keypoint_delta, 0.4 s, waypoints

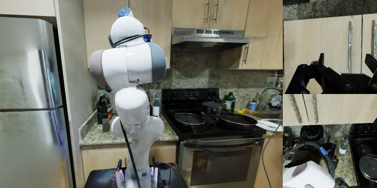R -38 -201 967, 15 33 93, -99 -1 16, 88. Camera 540, 0 18 98, 100 0 0

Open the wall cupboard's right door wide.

R504494505501491502501492502
